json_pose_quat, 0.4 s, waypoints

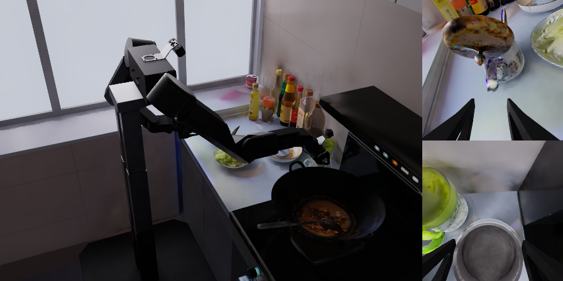R 790 -216 95, 65 -5 -76, -9 -100 -1, 79. L 357 208 89, 88 5 -47, -13 -93 -35, 39. Base. Camera -254 -1466 1246, 31 76 -56, 92 -38 0
{"right": {"position": [0.790, -0.216, 0.095], "rotation": [0.010, 0.937, -0.043, 0.347], "gripper": 0.079}, "left": {"position": [0.357, 0.208, 0.089], "rotation": [0.118, -0.845, 0.150, -0.500], "gripper": 0.039}, "base": [0.000, 0.000, 0.000]}

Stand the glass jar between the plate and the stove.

{"right": {"position": [0.790, -0.218, 0.097], "gripper": 0.038}, "left": {"position": [0.357, 0.209, 0.089], "rotation": [0.119, -0.842, 0.153, -0.503], "gripper": 0.040}, "base": [0.000, 0.000, -0.001]}
